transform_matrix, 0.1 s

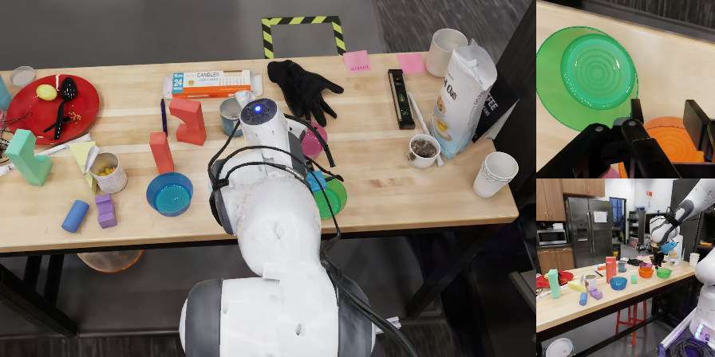R 384 -150 105, -1 -22 -97, -1 97 -22, 38. Camera -160 49 1128, 50 -13 -86, -25 -97 0
matrix: -1.000 -0.008 -0.009 0.384 -0.006 0.975 -0.224 -0.150 0.011 -0.224 -0.975 0.105; gripper: 0.038

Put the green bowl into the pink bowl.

matrix: -1.000 0.005 -0.006 0.387 0.006 0.972 -0.234 -0.161 0.004 -0.234 -0.972 0.093; gripper: 0.039
